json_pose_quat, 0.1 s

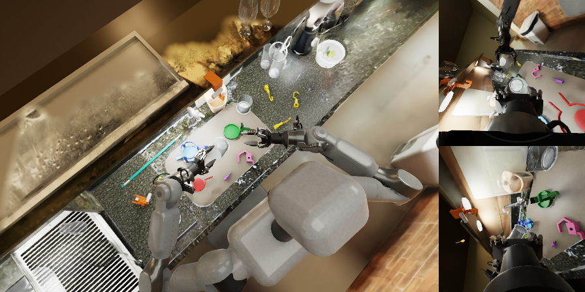R 345 -173 216, 67 70 -27, -34 -3 -94, 85. L 376 -26 196, 14 -88 -46, -51 34 -79, 78. Camera 132 133 1272, 23 -18 -96, -62 -79 0
{"right": {"position": [0.345, -0.173, 0.216], "rotation": [0.584, -0.699, 0.379, -0.161], "gripper": 0.085}, "left": {"position": [0.376, -0.026, 0.196], "rotation": [0.081, 0.261, -0.815, 0.512], "gripper": 0.078}}

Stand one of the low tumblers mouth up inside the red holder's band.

{"right": {"rotation": [0.584, -0.700, 0.379, -0.161], "gripper": 0.086}, "left": {"position": [0.375, -0.015, 0.198], "rotation": [0.091, 0.274, -0.850, 0.441], "gripper": 0.037}}
